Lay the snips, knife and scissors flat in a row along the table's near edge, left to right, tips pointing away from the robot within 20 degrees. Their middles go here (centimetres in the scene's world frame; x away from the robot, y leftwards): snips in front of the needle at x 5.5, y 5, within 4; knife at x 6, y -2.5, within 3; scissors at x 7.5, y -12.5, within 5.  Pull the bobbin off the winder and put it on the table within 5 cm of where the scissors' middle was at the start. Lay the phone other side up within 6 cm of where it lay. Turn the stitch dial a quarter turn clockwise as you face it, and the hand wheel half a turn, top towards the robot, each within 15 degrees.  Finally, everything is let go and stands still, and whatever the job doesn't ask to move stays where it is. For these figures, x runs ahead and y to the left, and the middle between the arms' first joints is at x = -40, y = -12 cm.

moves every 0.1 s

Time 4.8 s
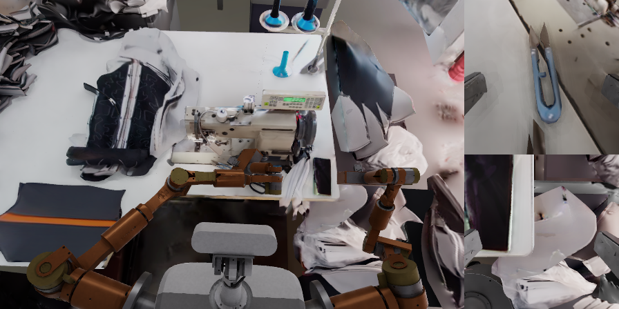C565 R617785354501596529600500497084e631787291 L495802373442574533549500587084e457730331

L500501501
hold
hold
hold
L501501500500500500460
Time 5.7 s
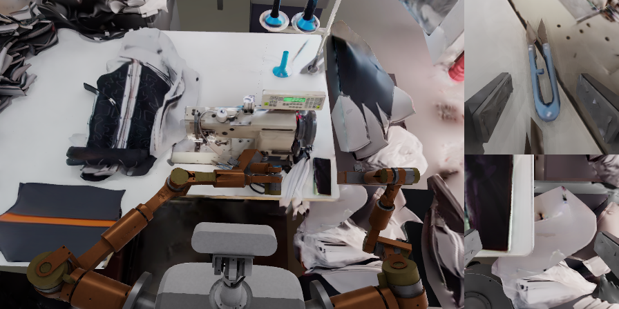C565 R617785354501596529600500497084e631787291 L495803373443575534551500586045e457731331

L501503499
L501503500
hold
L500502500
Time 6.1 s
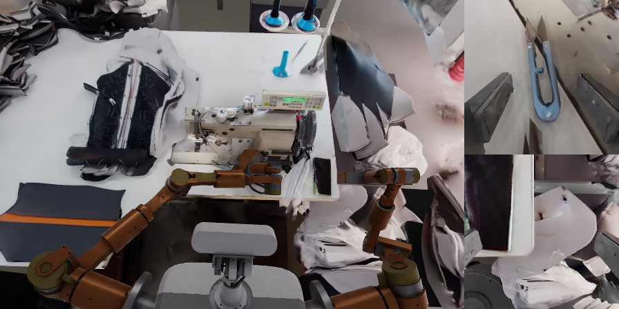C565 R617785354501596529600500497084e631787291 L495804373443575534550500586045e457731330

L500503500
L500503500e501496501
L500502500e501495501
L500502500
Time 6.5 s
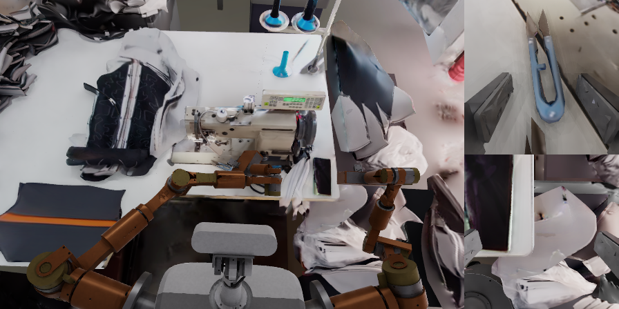C565 R617785354501596529600500497084e631787291 L495805373443575534551500586045e458730330

L500502500
L500502500
L500503500
L501503500
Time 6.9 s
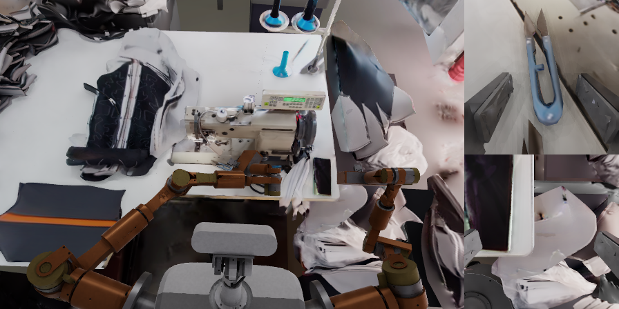C565 R617785354501596529600500497084e631787291 L495806373442575534551500586045e458731330

L501503500
L500503500
L500500500
L500500500
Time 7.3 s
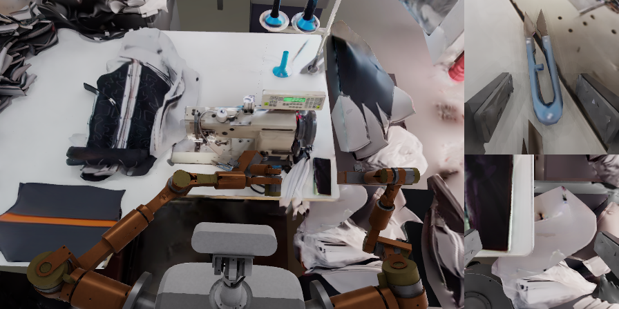C565 R617785354501596529600500497084e631787291 L495806373442574534551500586045e458731330

hold
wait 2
L500499500
hold
hold
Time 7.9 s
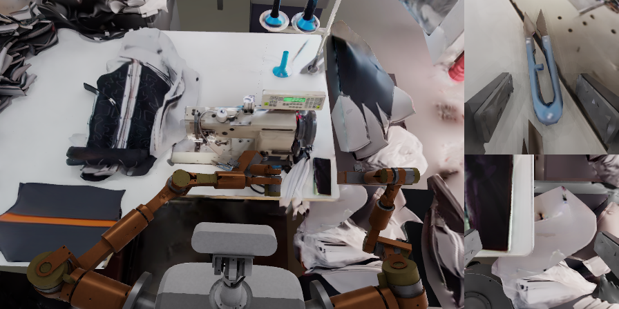C565 R617785354501596529600500497084e631787291 L495806373442574534551500586045e458731330

hold
hold
L501501500500500500463
L501501500500500500463
L501500500500500500483
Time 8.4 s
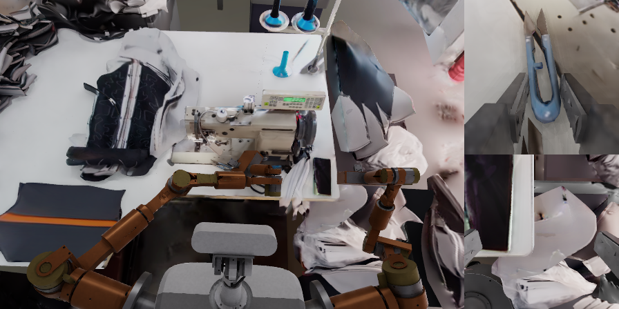C565 R617785354501596529600500497084e631787291 L496806373442574534551500586021e458731330

L500500500500500500488
L500501500500500500488
L500500500500500500488
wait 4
L500495500
L500489500
L497489499500508500490
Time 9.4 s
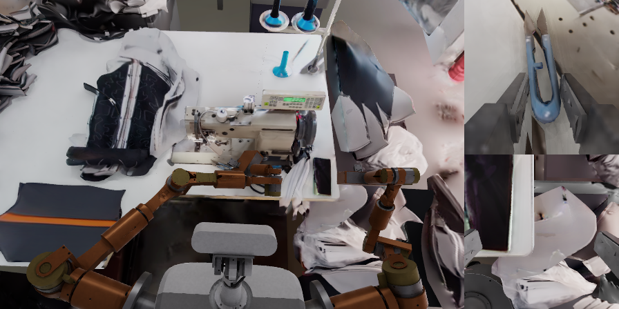C565 R617785354501596529600500497084e631787291 L496804373444575535553500585021e456730332

L494492498500515500490
L491493499500517500490
L491494499500518500490
L491494499500517501490
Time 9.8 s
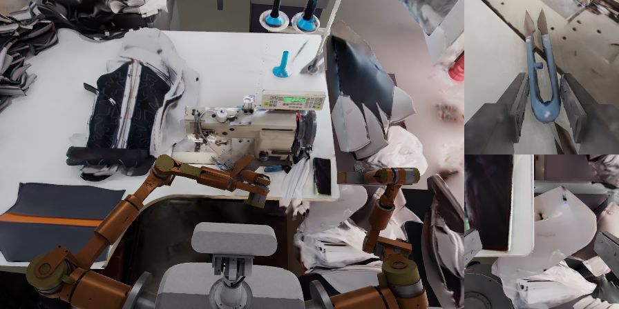C565 R617785354501596529600500497084e631787291 L493802371453575547571500571021e445727341

L491493498500517501490
L492493498501517500490
L492494498500518500490
L492494498500518500490
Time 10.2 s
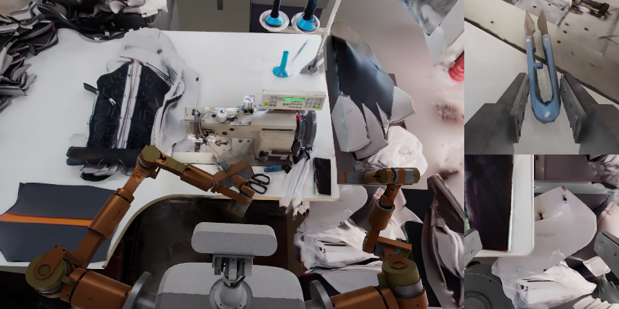C565 R617785354501596529600500497084e631787291 L490799370468575558587500549021e434724347

L492493498500517500490
L492493498500517500490
L491493499501517500490
L491494498501517501490
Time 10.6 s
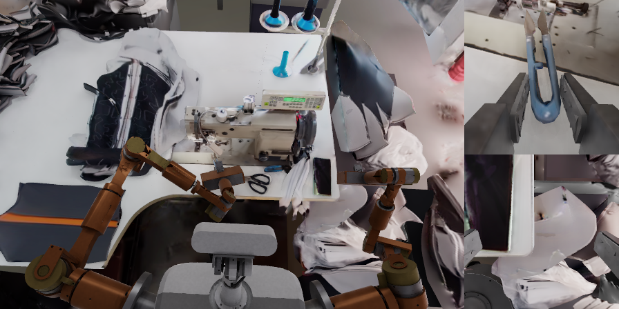C565 R617785354501596529600500497084e631787291 L486796369487575565598499521021e421720353

L492494498500517501490
L492493497500517500490
L492493498500517500490
L492494498500517500490
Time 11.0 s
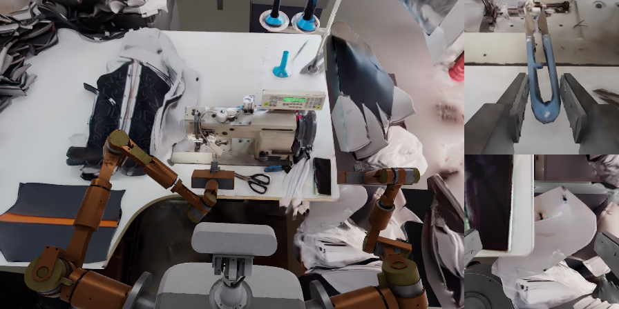C565 R617785354501596529600500497084e631787291 L484793367505575566600499494021e409716356

L492494498500517500490
L494496500500509500490e477501501
L496499502e491506499
hold
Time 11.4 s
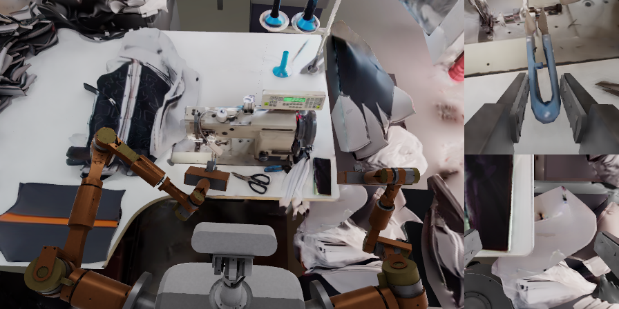C565 R617785354501596529600500497084e631787291 L481792367512574566598499483021e400716357

hold
hold
L498504498e496509498
L491513492500502500490e483531493
L479523485499502499490e466554485
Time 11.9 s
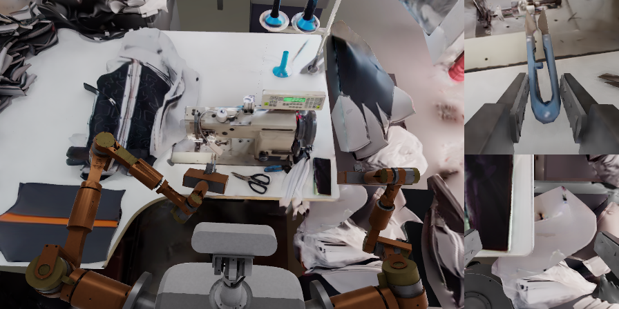C565 R617785354501596529600500497084e631787291 L481794366514574566598499480021e398721356

L467529481498499499490e455566475
L460530481499497500490e453566467
L461524485500496501490e459553466
L471515490500497501490e473532476
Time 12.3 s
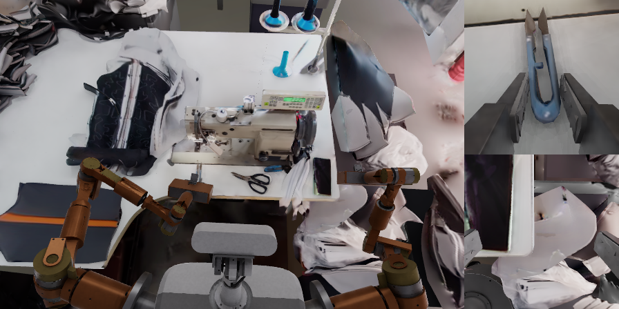C565 R617785354501596529600500497084e631787291 L464805359512575566599499483021e379747344

L488508494e489512490
L498502499
hold
hold
hold
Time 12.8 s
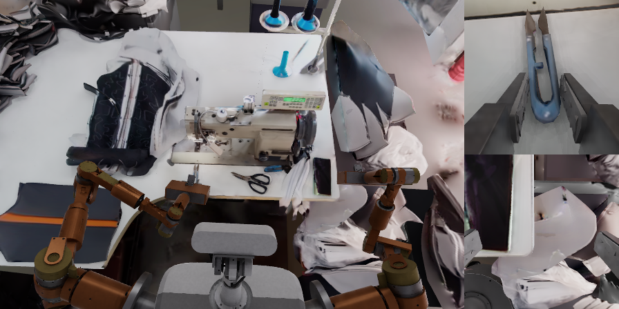C565 R617785354501596529600500497084e631787291 L462806358512574566599499484021e376750342

L500499500500500500526
L500499500500500500526
L500495500500500500512
L500490500e499507495
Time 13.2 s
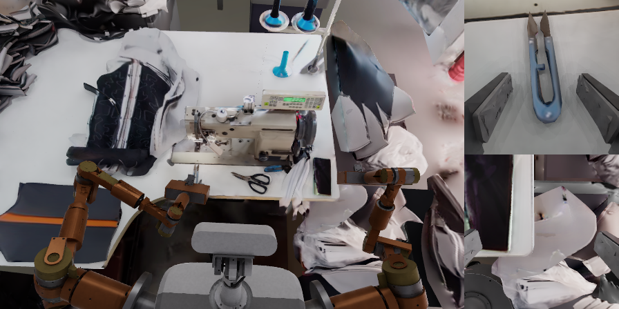C565 R617785354501596529600500497084e631787291 L462804359511574566599499484046e375749343

L500484500496506502500e491498499
L500481499491512504500
L500479502490513504500
L500478503490513504500
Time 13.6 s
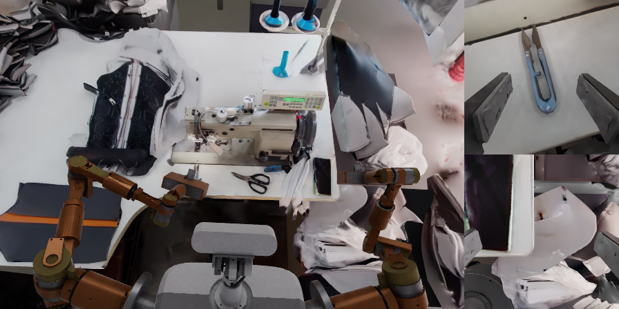C565 R617785354501596529600500497084e631787291 L462798358516582555595502470046e371743344

L499478502490513504500e486483504
L500478501490513503500
L500478501491513503500
L500478502491513504500
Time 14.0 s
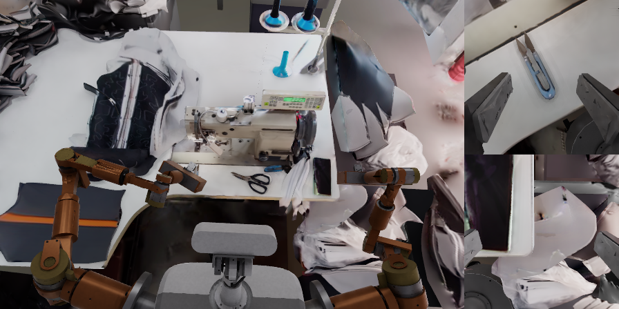C565 R617785354501596529600500497084e631787291 L462788358520591536585502447046e366733347

L500478502490513504500e498482506
L500477502490513504500e500486505
L500487501495507502500
L500497500
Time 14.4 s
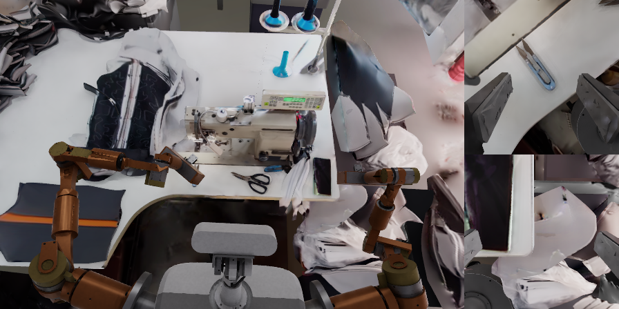C565 R617785354501596529600500497084e631787291 L462780360520595525577500436046e365727349

hold
hold
hold
R486503503500494501500e493502500
R448509509502479502500e476506501
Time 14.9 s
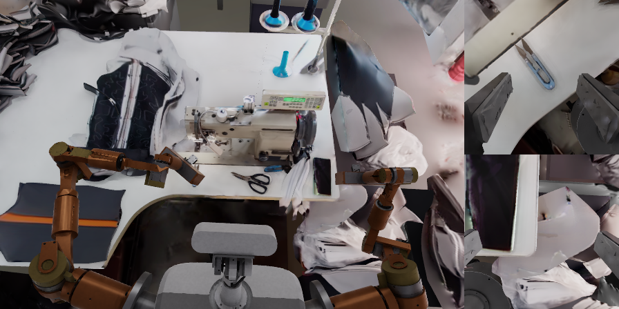C565 R616785354500596529600500500084e631787291 L462780359520595525576500436046e365727349

R408514511504465504500e459510500
R386512506506459506500e450510500
R391505499507462507500e453507499
R426501495505475505500e468503499
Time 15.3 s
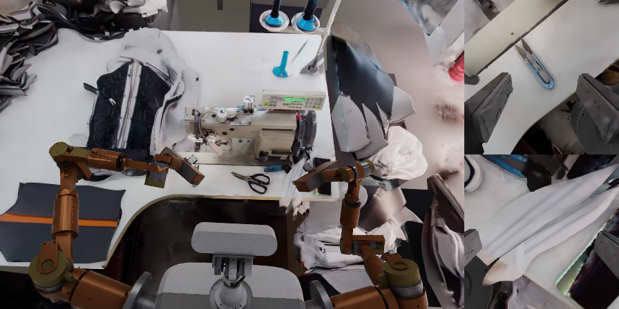C565 R572790358476592531584504554084e612791292 L462780359520595525577500436046e365727349

R471500496502491502500e487501500
R495500499
hold
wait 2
R489502503501497501500e492501498
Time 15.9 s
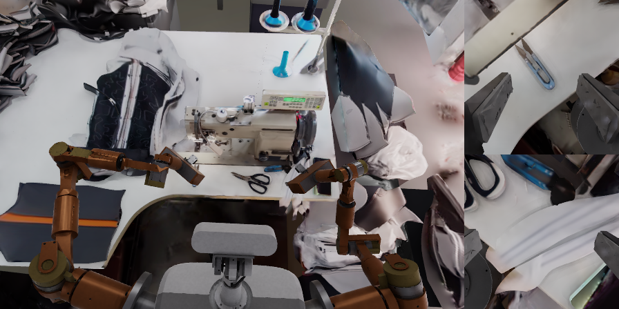C565 R564790358471591530579504562084e606792291 L462780359520595525577500436046e365727349

R459508510504491505500e473504490
R426515515507484510500e453507479
R405518513509481512500e439506471
R402516506511482511500e438502468
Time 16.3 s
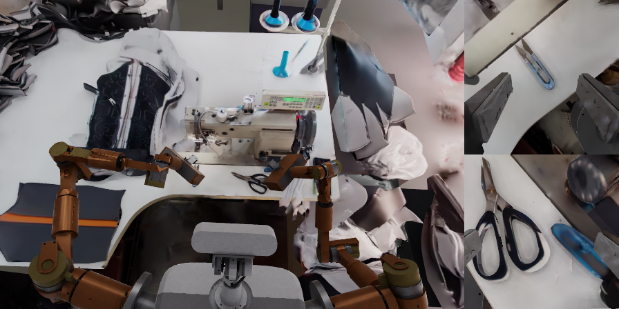C565 R532795366452581533561504579084e589793284 L462780359520595525577500436046e365727349

R413511500510485509500e447498470
R444506498506491505500e466497481
R477502498502497502500e487498492
R496501499
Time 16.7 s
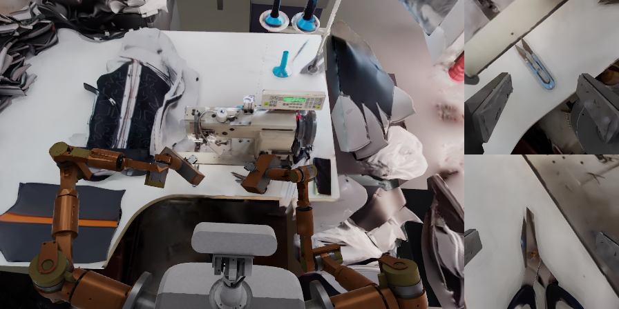C565 R512798366443576533551500586084e575793277 L462780359520595525577500436046e365727349

hold
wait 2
R500505498500497500500e503501499
R499514495500492500500e508503498
R499516494500492500500e508503498
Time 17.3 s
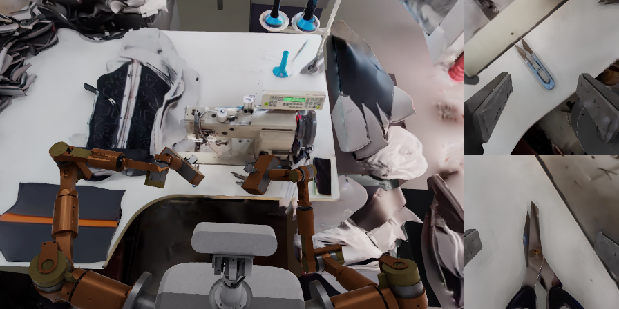C565 R512801364441576529545500589084e577793277 L462780359520595525577500436046e365727349

R500508497500497500500e504502498
hold
hold
hold
hold
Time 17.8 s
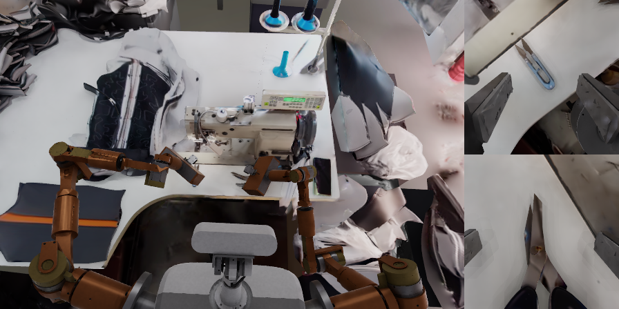C565 R512803364441576528544500590084e578794276 L462780359520595525577500436046e365727349

R500501500500500500460
R500502500500499500460
R500502500500499500476
R500502500500500500491e511502504
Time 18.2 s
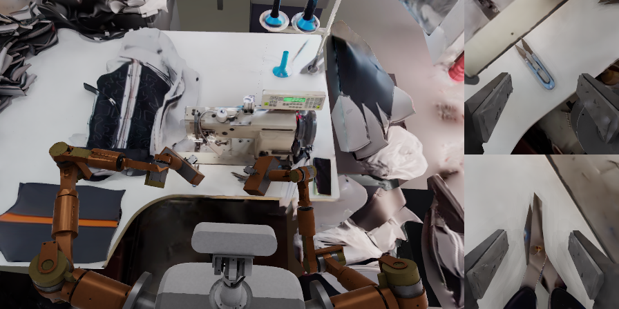C565 R512803364441576528543500590044e578794276 L462780359520595525577500436046e365727349

R499502499e513502505
R500503500
R500503500
R500502499
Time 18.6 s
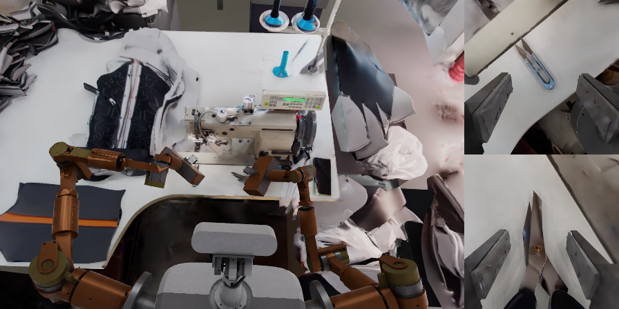C565 R512804364441575528543500590041e582794277 L462780359520595525577500436046e365727349

R500502500
R500503500e508501503
R500503500e509501504
R501503500
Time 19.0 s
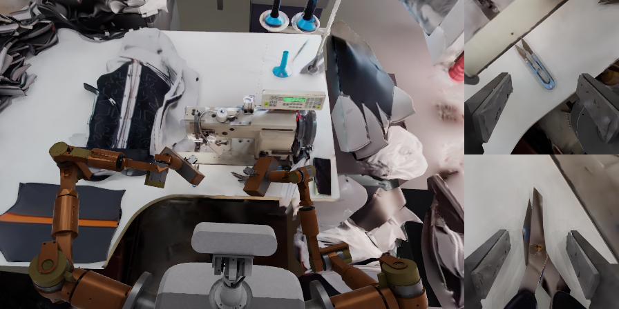C565 R512805364441575528543500590041e584795278 L462780359520595525577500436046e365727349

R500502500
hold
R500502500
R500503500
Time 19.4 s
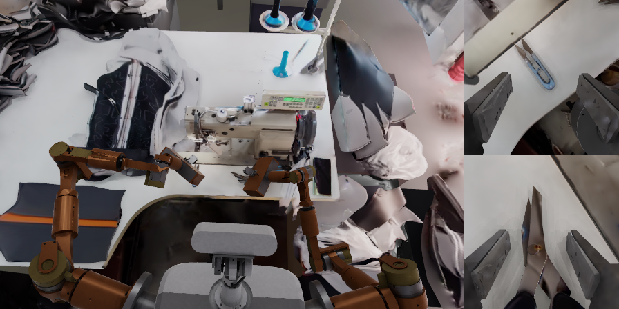C565 R512806364441575528543500590041e584795277 L462780359520595525577500436046e365727349

R500503500
R500502500
R500500500
hold
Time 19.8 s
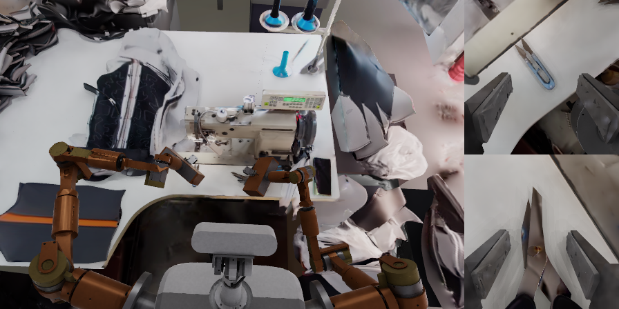C565 R512806364440575529543500590041e584795277 L462780359520595525577500436046e365727349

hold
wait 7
R500499500500500500466
R500499500500500500466
R500500500500500500485
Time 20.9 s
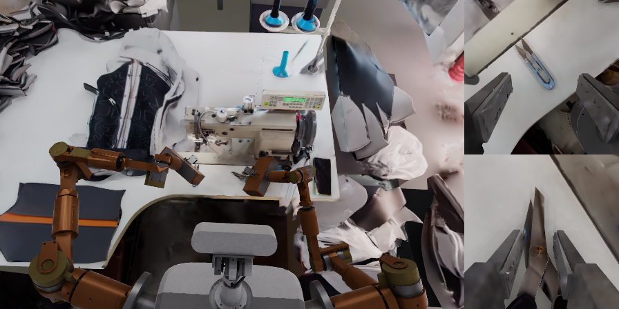C565 R512806364440575529543500590021e584795277 L462780359520595525577500436046e365727349

R500500500500500500486
R500500500500500500486
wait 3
R500494500
R500489500
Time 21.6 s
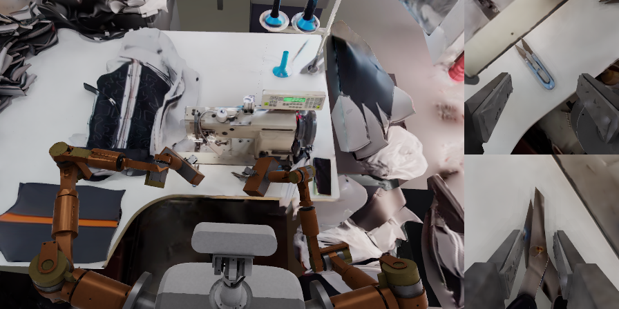C565 R512806364441576528543501590021e583795277 L462780359520595525577500436046e365727349

R499492502500508500490
R497495505500517500490
R496495505501518500490
R497497503500518500490e493501488
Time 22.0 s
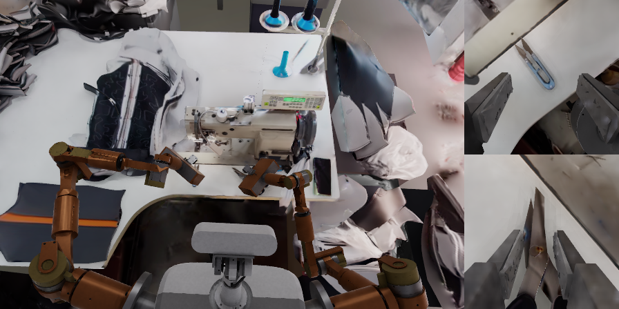C565 R511803366449576541563501578021e578795273 L462780359520595525577500436046e365727349

R497497504500518500490e495501492
R497497504501517500490
R497496504501518500490
R496496503500518500490e490498497
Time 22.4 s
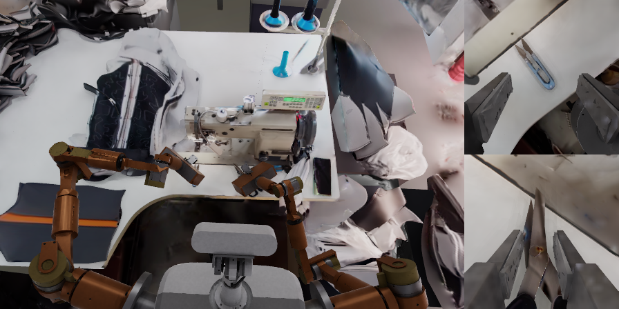C565 R510802367463576553582501557021e572794268 L462780359520595525577500436046e365727349

R497496504500518500490e494498504
R498496505501518499490
R498496505500518500490
R496496503500518500490e488495507
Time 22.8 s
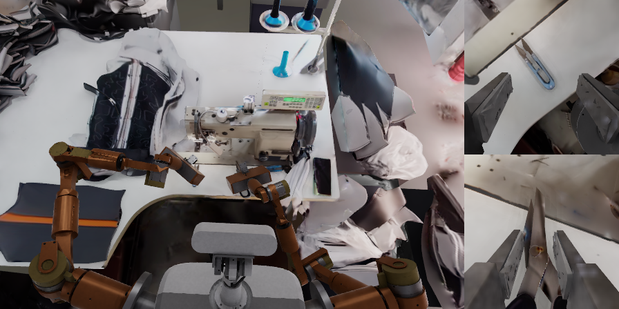C565 R510801369477576561594501534021e567793267 L462780359520595525577500436046e365727349

R496496504500518500490e492495514
R496495505501517500487
R497496504501518499488
R496495503500518500488e484490514
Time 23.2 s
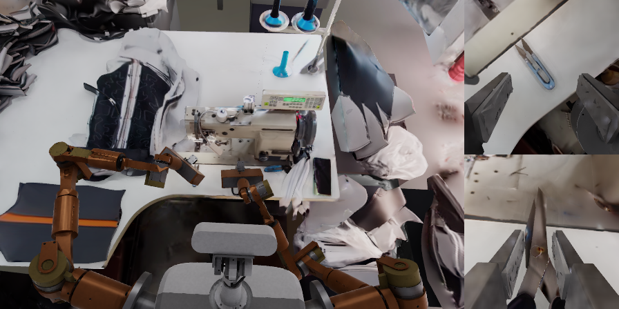C565 R508799371497576565600501503019e560789271 L462780359520595525577500436046e365727349

R496495503500518500490e488489521
R497496505500518499490
R499497503500510500490
R498499500
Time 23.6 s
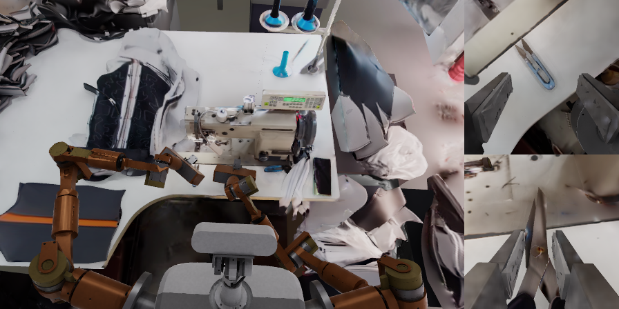C565 R507797372510576565599501484019e554785277 L462780359520595525577500436046e365727349

Re503501504
hold
hold
hold
